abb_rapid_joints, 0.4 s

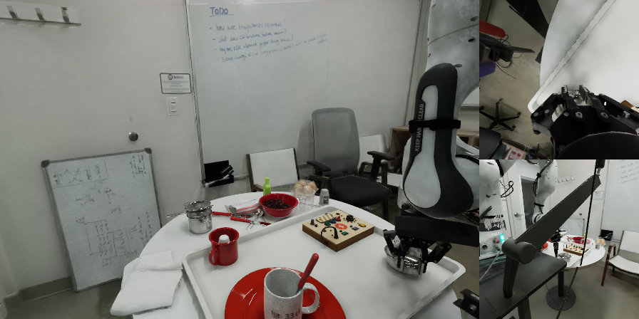R joints -12 44 -3 -147 0 191 39, 363 -108 51, 0 -4 -100, 80 60 -3, 31. Camera 119 489 480, 86 -44 -26, -47 -88 -4
MoveAbsJ [-11.7,43.8,-3.2,-147.1,0.0,191.4,39.2], vmax, fine, tool0;
g_MoveTo 31.4;

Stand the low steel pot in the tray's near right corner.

MoveAbsJ [-13.9,45.0,-1.9,-147.3,-1.0,193.7,38.5], vmax, fine, tool0;
g_MoveTo 0.0;
